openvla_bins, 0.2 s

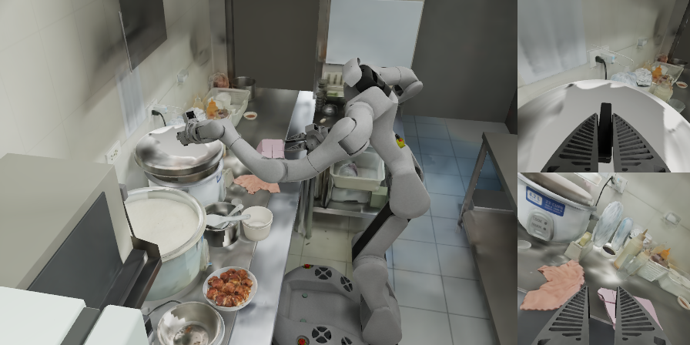R 149 -136 2338, -84 23 49, 5 -87 49, 47. L -342 -160 2031, -43 -1 90, 86 -28 41, 23. Camera 1402, 0 -83 -56

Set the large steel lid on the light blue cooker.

128 128 128 128 128 128 102 126 134 120 128 124 125 0
